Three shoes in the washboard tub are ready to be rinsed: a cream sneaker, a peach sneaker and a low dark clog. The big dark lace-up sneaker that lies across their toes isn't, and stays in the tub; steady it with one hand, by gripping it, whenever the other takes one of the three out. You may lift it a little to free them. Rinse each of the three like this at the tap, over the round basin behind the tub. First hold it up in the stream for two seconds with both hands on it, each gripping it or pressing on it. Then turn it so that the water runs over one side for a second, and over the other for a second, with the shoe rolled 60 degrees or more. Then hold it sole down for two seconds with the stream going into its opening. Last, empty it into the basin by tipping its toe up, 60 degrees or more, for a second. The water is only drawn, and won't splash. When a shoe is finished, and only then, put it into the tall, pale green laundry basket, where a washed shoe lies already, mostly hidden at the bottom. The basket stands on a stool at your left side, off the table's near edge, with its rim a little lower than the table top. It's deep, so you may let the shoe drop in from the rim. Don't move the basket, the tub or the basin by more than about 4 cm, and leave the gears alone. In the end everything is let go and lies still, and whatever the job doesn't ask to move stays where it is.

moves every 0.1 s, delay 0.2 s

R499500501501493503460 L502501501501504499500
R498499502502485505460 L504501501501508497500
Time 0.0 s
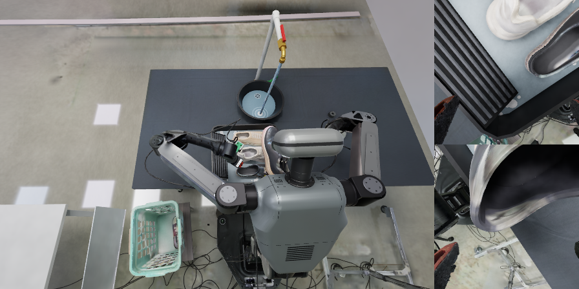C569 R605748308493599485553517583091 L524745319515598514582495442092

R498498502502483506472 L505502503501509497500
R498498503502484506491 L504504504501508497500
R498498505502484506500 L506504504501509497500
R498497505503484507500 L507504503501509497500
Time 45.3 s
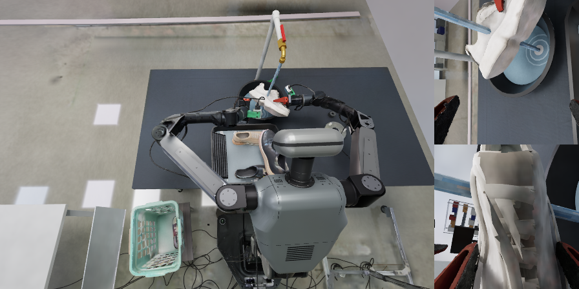C569 R587742405403523504523592530060 L545717381548564560498569428091

R501499499514495494490
R504498500527490488490
R508492506539487484490
R512488511546484482490
R517486516548483481490
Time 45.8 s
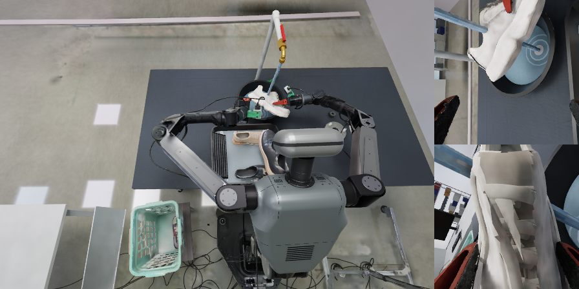C569 R587744404406534501528577557060 L545717381548564560498569428091

R519485520546483482490
R517483522541484483490
R515483520533488486490
R510485515521493492490
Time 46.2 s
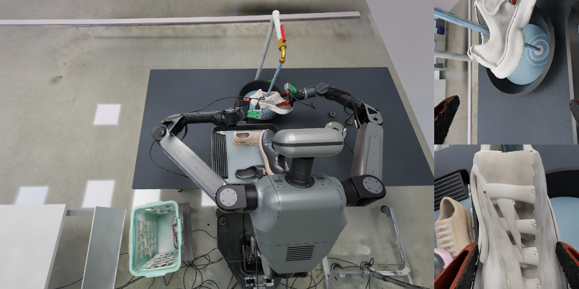C569 R593742409416555505518519597060 L545717381548564560498569428091

R506490510510499497490
R503495507504501499490
R502496505
R503496505
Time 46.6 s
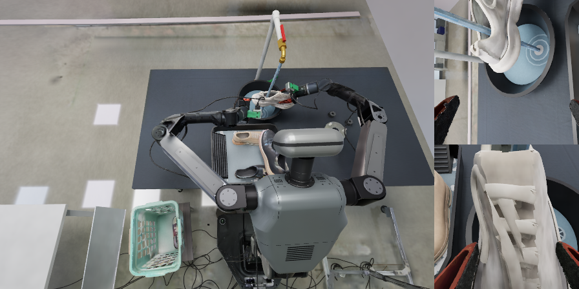C569 R595739412421561511508494599060 L545717381548564560498569428091

R503496506
R503496506
R502496505
R502497503
R502499502
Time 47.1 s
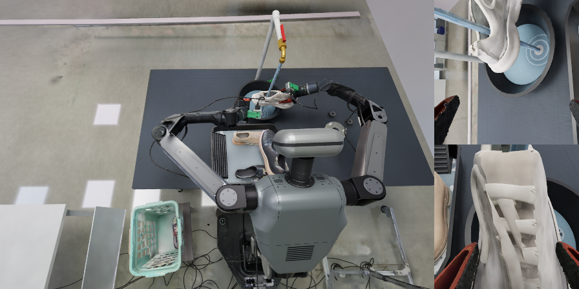C569 R595738413421561511509493599060 L545717381548564560498569428091

hold
hold
hold
hold
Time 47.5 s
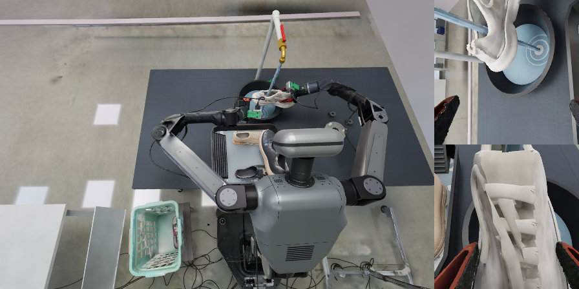C569 R596738413421561512509492599060 L545717381548564560498569428091

hold
hold
hold
hold
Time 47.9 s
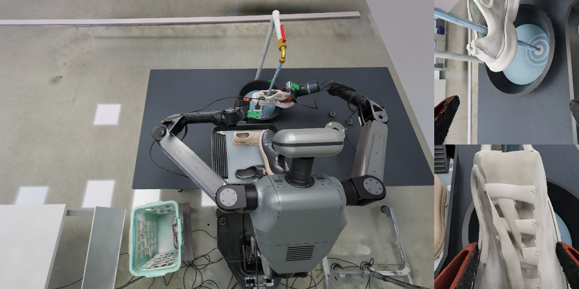C569 R596738413421561513509492599060 L545717381548564560498569428091

hold
hold
hold
hold
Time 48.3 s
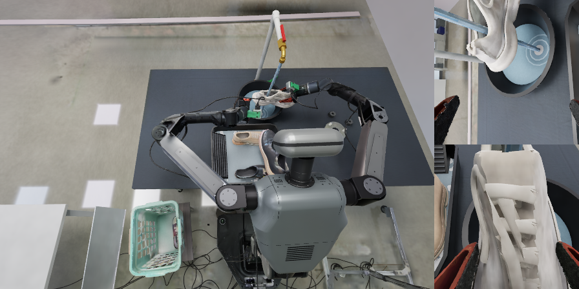C569 R596738413421561513509492599060 L545717381548564560498569428091

hold
hold
hold
hold
